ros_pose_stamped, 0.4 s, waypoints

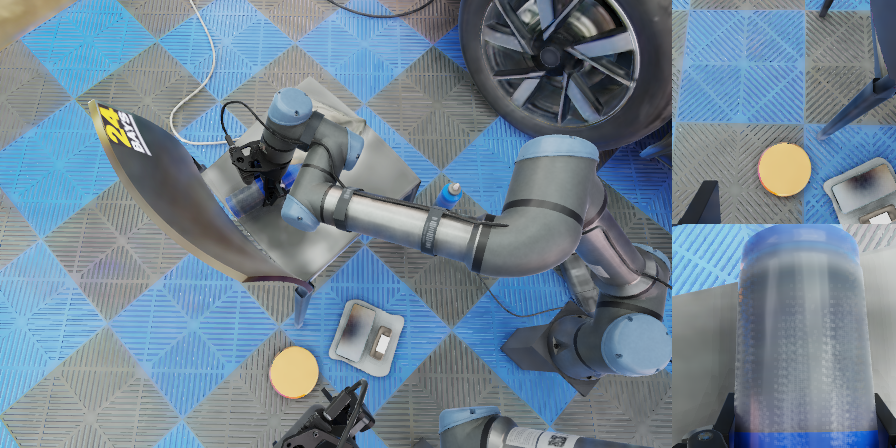R 801 75 438, 9 39 -92, 97 -25 -1, 59. L 370 299 756, 49 3 -87, 3 -100 -2, 88. Camera 400 207 1383, 22 -21 -95, -70 -72 0
right_pose: {position: {x: 0.8010, y: 0.0755, z: 0.4382}, orientation: {x: -0.773, y: -0.601, z: -0.157, w: 0.127}}
right_gripper: {position: 0.0591}
left_pose: {position: {x: 0.3703, y: 0.2992, z: 0.7560}, orientation: {x: -0.968, y: -0.012, z: -0.252, w: 0.012}}
left_gripper: {position: 0.0876}

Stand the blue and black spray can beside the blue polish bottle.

right_pose: {position: {x: 0.7742, y: 0.0515, z: 0.5257}, orientation: {x: -0.776, y: -0.597, z: -0.155, w: 0.130}}
right_gripper: {position: 0.0194}
